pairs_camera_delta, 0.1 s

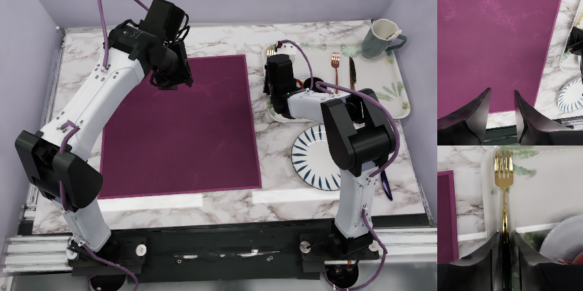R 180 -215 954, 6 -59 81, 100 6 -4, 23. L -95 -164 743, 14 -11 98, 96 -22 -17, 35. Camera 839, -1 -36 -93

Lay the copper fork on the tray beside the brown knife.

R: position x=-1 y=+1 z=+1 rotation rx=-0.7 ry=-0.5 rz=-0.5 grip=-23 | L: position x=+0 y=+0 z=+0 grip=+1
